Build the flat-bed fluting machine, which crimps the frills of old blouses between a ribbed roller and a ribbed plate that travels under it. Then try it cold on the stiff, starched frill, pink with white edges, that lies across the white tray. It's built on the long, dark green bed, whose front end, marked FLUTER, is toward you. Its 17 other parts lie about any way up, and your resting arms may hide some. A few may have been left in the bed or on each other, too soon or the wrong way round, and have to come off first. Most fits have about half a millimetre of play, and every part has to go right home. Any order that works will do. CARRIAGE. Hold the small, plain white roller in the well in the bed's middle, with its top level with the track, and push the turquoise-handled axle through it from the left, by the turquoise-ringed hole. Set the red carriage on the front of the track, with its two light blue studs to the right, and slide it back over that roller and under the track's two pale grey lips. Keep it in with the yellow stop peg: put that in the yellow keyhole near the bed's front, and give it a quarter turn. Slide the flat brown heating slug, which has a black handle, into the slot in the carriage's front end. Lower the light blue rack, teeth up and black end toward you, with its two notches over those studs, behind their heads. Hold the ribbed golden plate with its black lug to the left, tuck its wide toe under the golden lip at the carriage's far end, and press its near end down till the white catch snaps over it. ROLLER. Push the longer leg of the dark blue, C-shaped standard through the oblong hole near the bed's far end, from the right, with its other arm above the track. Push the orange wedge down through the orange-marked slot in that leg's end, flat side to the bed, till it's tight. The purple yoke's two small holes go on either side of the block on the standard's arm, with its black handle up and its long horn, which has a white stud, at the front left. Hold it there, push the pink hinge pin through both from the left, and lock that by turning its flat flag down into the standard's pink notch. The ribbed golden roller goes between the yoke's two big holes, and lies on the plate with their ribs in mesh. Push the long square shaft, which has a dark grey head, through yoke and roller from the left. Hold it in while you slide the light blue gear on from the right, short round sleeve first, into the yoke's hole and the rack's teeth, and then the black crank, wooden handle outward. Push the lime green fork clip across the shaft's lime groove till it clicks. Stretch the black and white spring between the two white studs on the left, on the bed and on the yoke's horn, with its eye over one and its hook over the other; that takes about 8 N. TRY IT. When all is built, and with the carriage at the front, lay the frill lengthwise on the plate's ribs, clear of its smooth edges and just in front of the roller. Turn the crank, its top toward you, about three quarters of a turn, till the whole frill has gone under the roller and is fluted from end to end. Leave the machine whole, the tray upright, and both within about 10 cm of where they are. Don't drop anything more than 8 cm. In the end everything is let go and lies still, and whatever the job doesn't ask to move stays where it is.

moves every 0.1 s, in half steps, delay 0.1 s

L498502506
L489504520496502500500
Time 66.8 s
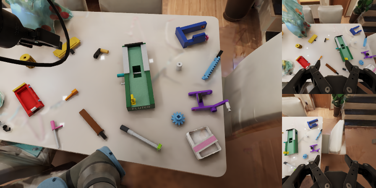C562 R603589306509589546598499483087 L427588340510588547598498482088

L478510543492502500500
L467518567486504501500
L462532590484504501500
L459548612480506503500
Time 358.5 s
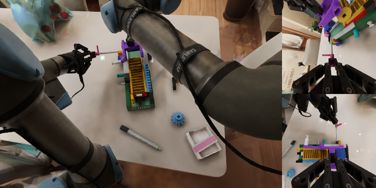C562 R474640389471596497491500600015 L430660394547554570500580439016

L522500499504502492490
L510500498
L504500498
hold
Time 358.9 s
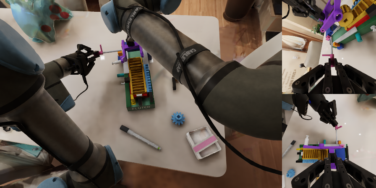C562 R474640389471596497491500600015 L434659394551548571503582443016

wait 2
R500508500
R500516500498502502490
R500522500
R500522502
R504520502
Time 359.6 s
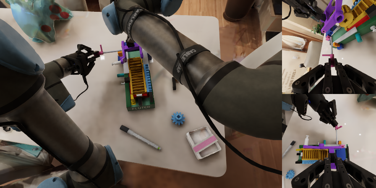C562 R474641389470595497491501600015 L434659394552548571504582443016

R506512502
R508510502500500504490
R506506502500500506490
R506506500500500510490
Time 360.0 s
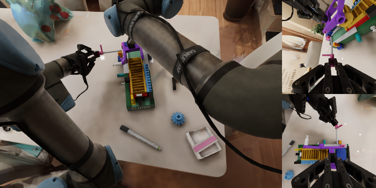C562 R475644389469595496491501600015 L434659394552548571504582443016

R506502500498500508490
R506504500498500510490
R506504502500500510490
R506510502499500512490
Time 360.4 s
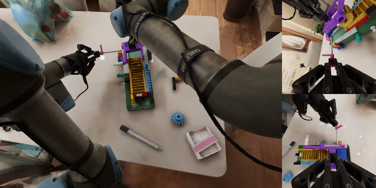C562 R475644389464593495491501600015 L434659394551548571504582443016

R508508502499500512490
R504512502500500508490
R502514500
R500512500500500502490
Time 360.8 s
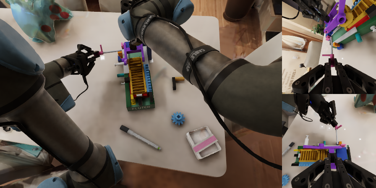C562 R476646389458591495491501600015 L434659394552548571504582443016

R500512500
R500514500
R502518502
R502518500
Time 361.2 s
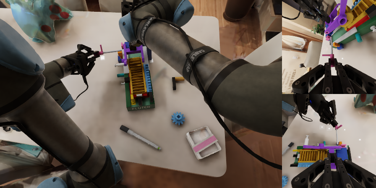C562 R476647389457590495491501600015 L434659394552548571504582443016

R502516502
R502514500
R502514502
R502514500
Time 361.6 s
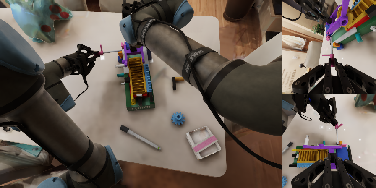C562 R476649389457590495491501600015 L434659394552548571504582443016

R502514500
R502512500
R500510500
R500510502
